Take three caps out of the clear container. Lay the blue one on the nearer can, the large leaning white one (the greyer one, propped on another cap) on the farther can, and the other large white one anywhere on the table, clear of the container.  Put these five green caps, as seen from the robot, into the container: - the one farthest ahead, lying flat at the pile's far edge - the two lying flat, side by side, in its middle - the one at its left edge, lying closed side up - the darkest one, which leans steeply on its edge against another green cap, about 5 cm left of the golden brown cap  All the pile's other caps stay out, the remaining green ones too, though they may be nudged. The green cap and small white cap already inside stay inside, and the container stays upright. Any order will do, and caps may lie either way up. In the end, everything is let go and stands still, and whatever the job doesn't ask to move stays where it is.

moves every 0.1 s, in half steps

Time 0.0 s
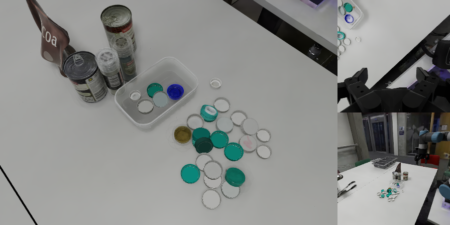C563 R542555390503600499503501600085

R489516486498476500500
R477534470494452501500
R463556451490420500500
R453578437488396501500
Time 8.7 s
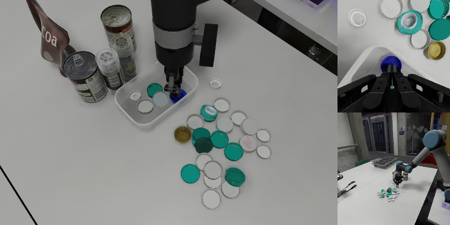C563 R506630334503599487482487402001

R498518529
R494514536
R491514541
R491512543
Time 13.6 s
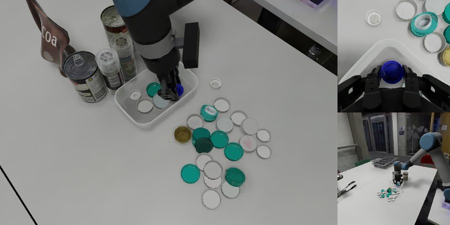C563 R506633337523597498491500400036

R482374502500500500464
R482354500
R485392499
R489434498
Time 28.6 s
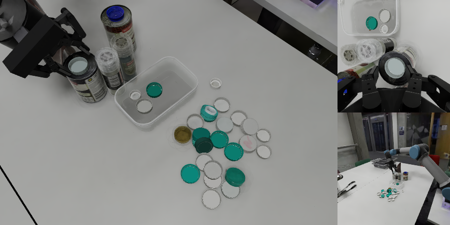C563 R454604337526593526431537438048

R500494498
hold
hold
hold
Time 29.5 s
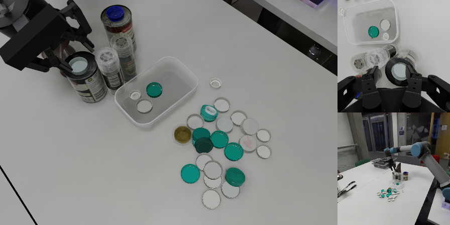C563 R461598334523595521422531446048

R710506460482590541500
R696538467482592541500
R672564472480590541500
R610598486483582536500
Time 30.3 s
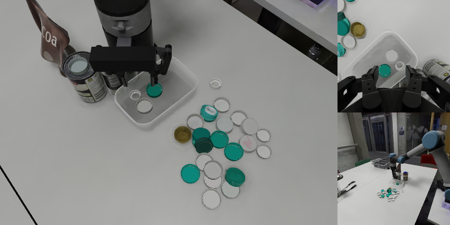C563 R487610328500600500400500501048

R503534503
R503528505
R505524505
R505522505
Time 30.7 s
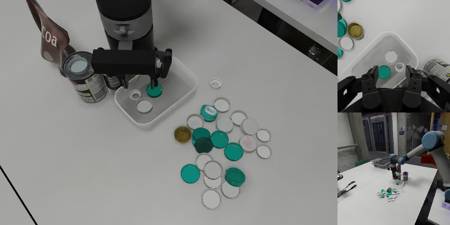C563 R487613328499600500400499502048

R503516505
R503510503
R500504502
hold
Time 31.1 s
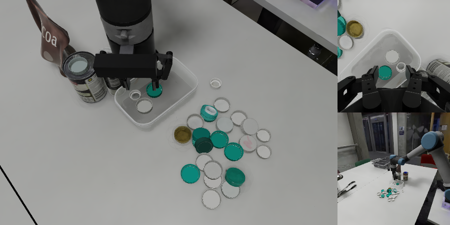C563 R487615329501600500400501503048

hold
R500496498
R500496498
R500496498
R500496498
R500496498
R500496498
R500496498
R500496498
R500496498
R500496498
R498496498
R498496498
R498496500
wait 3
R501532494
R501568487498502500500
R499598488
R503622493
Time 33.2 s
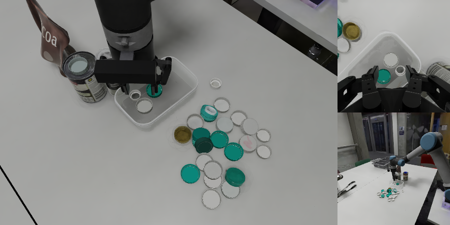C563 R486619327499600499400499503048

R506614499
R507600503
R507574505
R509556504
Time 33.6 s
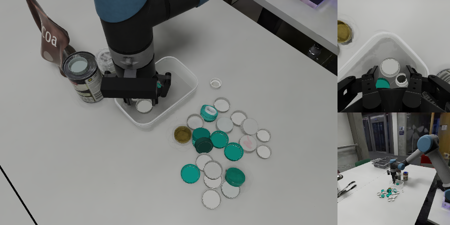C563 R486629327499600499400499503048

R509540504
R509532504
R507526505
R507522505
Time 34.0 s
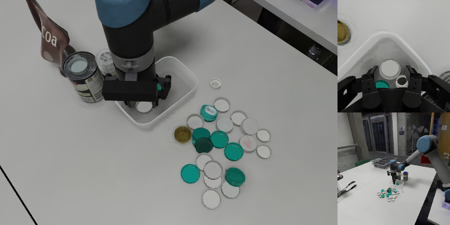C563 R486631327499600499400499503048

R507520505503500497460
R507518505503500497460
R507516505503500497460
R507512503
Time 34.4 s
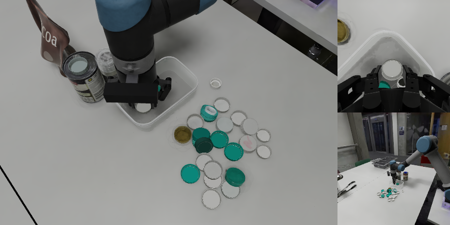C563 R487632327500600499400500503036

R505460503502500500463
R505408503502500500464
R505378503500500500464
R500352500500500500464
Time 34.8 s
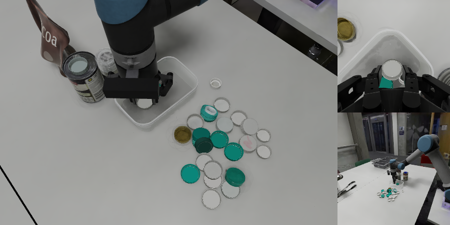C563 R488626328501600501400501503036

R495388497
R493428497
R493458495
R493474495
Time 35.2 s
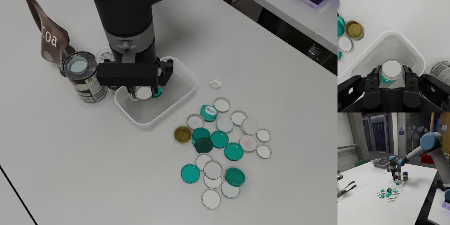C563 R488618328502600501400502503036

R493478495
R493478495
R493478495
R493478495
R493482497
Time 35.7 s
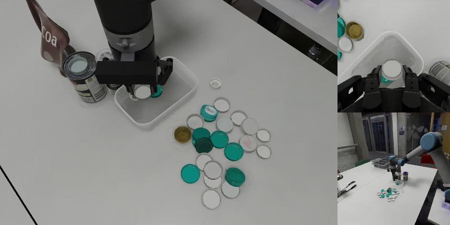C563 R488617328501600501400501503036

R496486499
R498494498
hold
hold
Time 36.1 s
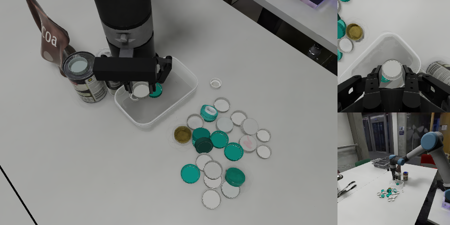C563 R487615327500600500400500503036

R500504502
R500504502
R500504502
R502504502
R502504502
R502504502
R502504502
R502504502
R502504502
R502504502
R502504502
R502504502
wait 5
R508504461500490502490
R518508424500478502490
R532512374498464502490
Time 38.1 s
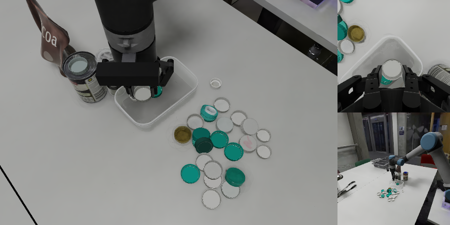C563 R488616324500600500400500500036

R542516335498454502490
R544522327500450502490
R544528328500450502490
R532554368500460500490
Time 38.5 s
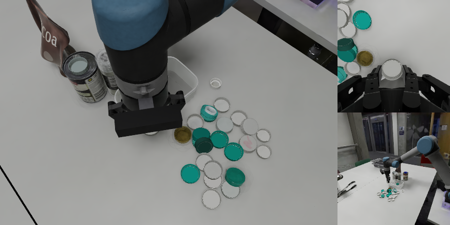C563 R493619305500600500402500481036

R523578407500470500490
R511590448500484500490
R505596478500494500490
R500574492
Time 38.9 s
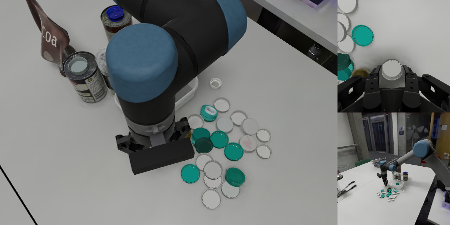C563 R495628297500600500404500472036

R499550496
R500530498
R500516498
R502508500500500500514
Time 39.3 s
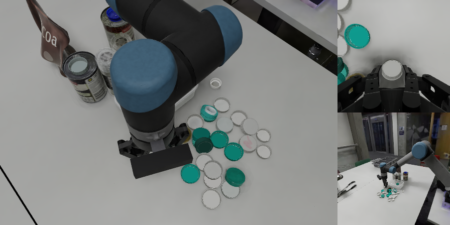C563 R495633297500600500404500472036

R502502500500500500509
R502502500500500500509
R502502500500500500509
R502502500500500500508
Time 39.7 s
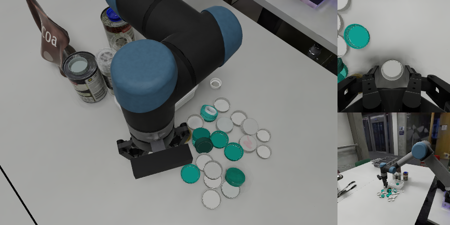C563 R495633297500600500404500472045

hold
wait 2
R514464497500498500500
R526430496498496502500
R571418488494484511500
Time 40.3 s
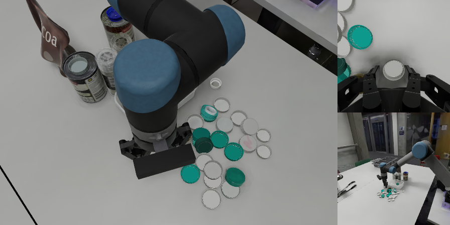C563 R497631297500600500404500472044

R614412479489474523500
R653418470484466530511
R683426464483462536511
R693430464481460537511
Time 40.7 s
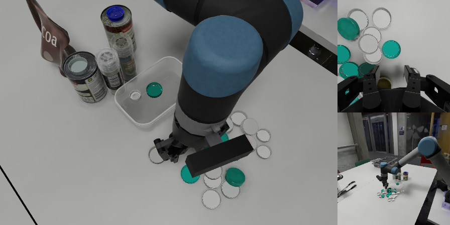C563 R513624294490599495409489460048

R695432463481460537511
R671438468483466533500
R645442472486470528500
R596454481488480519500
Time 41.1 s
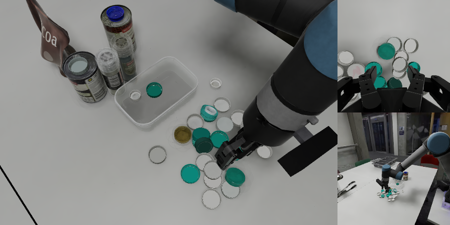C563 R535618290479597487418475448055

R555466488492488512500
R525474494495494507500
R509478496497498505500
R502480498
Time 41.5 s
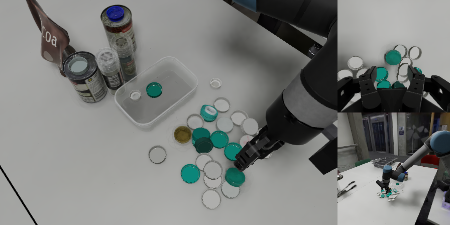C563 R540617289476596484421471446055

R499480496
R497480497
R497482497
R498486498
